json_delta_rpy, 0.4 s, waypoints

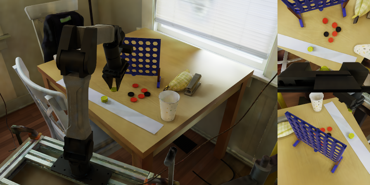R 349 45 136, 23 0 -97, 2 -100 1, 28. Camera -405 -364 726, 75 30 -59, 37 -93 0

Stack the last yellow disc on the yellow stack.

{"arm": {"position": {"x": 26.5, "y": 68.2, "z": -50.0}, "rotation": {"roll": -0.1, "pitch": -1.9, "yaw": 13.8}, "grip": 0.16}}
